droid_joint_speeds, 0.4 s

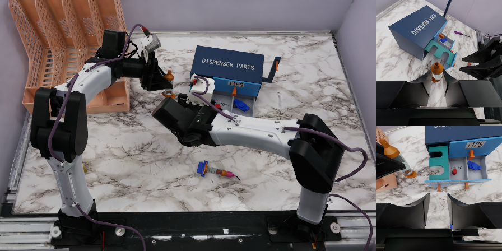R joints 60 106 78 -32 52 58, 309 4 124, 83 -12 -54, -20 -98 -8, 48. L joints -11 113 82 -12 65 20, 418 82 151, 14 -94 -30, -91 -24 33, 28. Camera -178 32 917, 50 -1 -87, -2 -100 1

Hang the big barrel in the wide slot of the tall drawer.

[0.02, -0.25, -0.25, 0.25, 0.05, 0.02, 0.47, -0.03, -0.02, 0.11, -0.06, -0.03, -0.75, 1.00]
